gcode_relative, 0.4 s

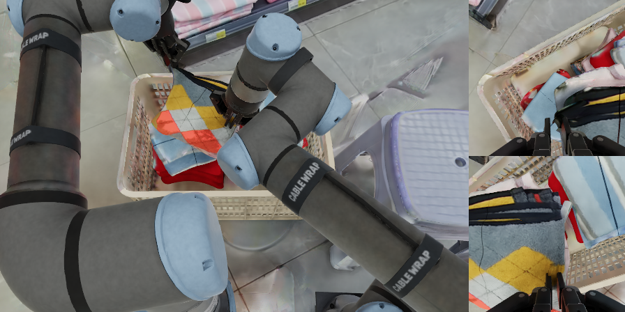R 435 69 486, 6 24 -97, -41 -88 -24, 9. L 586 221 513, 1 -6 -100, -42 -91 5, 16. Camera 56 42 1164, 40 2 -92, 3 -100 -1

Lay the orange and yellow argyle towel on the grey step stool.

T1 G91 G1 X-2.5 Y-21.7 Z9.1 A-0.2 B-0.6 C1.9 S0.2
T2 G91 G1 X-8.0 Y-16.4 Z9.3 A-0.2 B-0.4 C2.0 S0.2
